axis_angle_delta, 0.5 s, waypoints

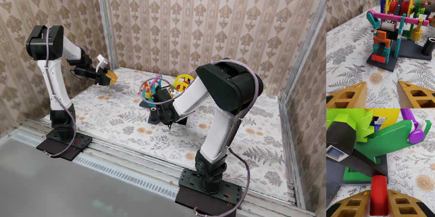R 263 -111 82, 87 0 -50, 1 -100 2, 15. L 331 271 147, 40 -86 -32, -91 -42 2, 34. Camera -405 -304 598, 76 31 -58, 38 -92 0

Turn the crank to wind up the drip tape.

right position: -0.2 1.3 -0.7; rotation: 0.97 0.16 0.20 1.1; gripper: 1.1
left position: 0.0 0.0 0.0; rotation: -0.89 -0.44 -0.11 0.1; gripper: 3.5
